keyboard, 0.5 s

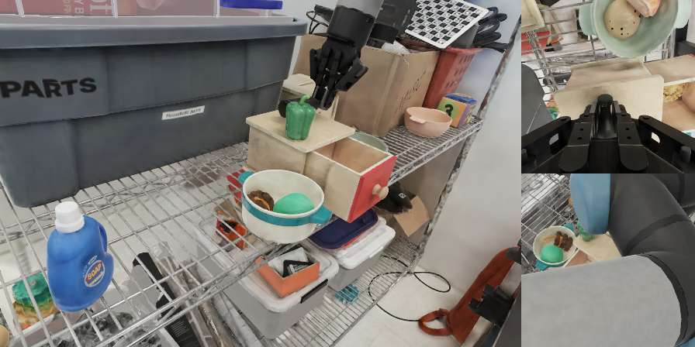R 138 197 634, -22 96 -16, 57 -1 -82, 16. Camera 346, 5 51 86, 100 -9 0

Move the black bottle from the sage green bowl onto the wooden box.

> f11 z14
